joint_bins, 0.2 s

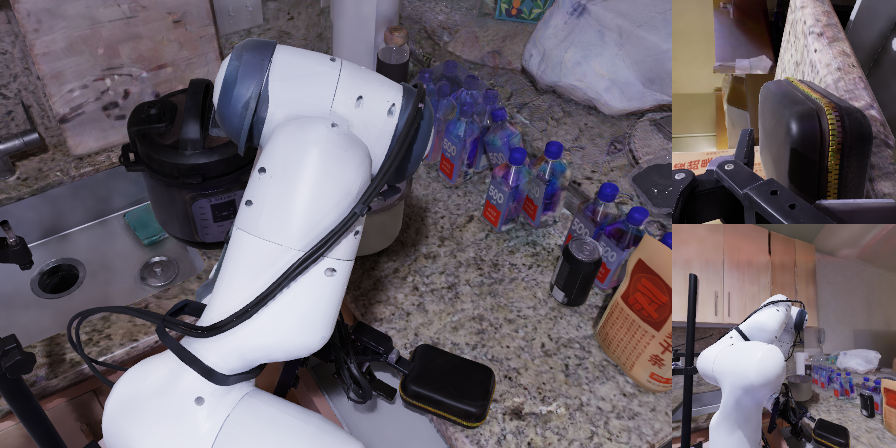R joints 18 44 25 -135 -68 85 91, 319 30 35, 24 -95 -20, -10 18 -98, 86. Camera -124 -239 921, 51 47 -72, 68 -73 0

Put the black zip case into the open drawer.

126 127 127 125 127 130 129 248
